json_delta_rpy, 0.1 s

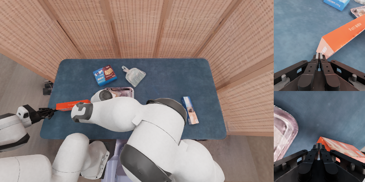R 318 335 54, 1 53 -85, -66 64 39, 1. L 245 600 55, 58 -38 -72, -38 -91 17, 1. Camera 167 -15 861, 34 5 -94, 12 -99 0

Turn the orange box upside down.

{"right": {"position": {"x": 4.5, "y": 1.5, "z": 2.2}, "rotation": {"roll": -1.6, "pitch": 6.6, "yaw": -0.6}, "grip": 0.00}, "left": {"position": {"x": 4.2, "y": 0.6, "z": 0.9}, "rotation": {"roll": -1.6, "pitch": 6.8, "yaw": -0.3}, "grip": 0.00}}
